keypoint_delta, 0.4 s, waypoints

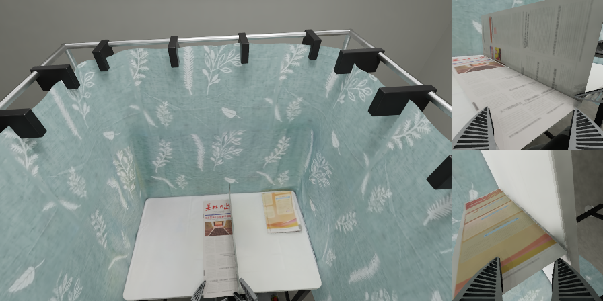R 30 1228 306, -57 19 80, -29 87 -41, 79. L -88 1275 304, 59 27 76, 80 -5 -60, 119. Camera 1291, -2 71 70, 100 2 0

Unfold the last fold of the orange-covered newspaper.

R503498496498504499501496502 L501505498502503496494505501
